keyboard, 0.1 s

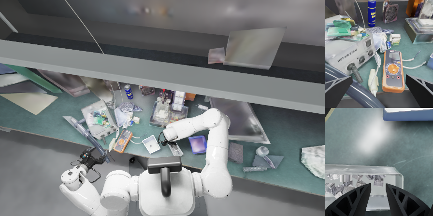R 45 1225 366, 0 100 0, -48 0 88, 22. L -439 1061 274, 24 58 78, 96 -1 -29, 90. Camera 1273, -2 87 49, 100 2 0

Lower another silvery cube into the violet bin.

R> f6 s1 x1
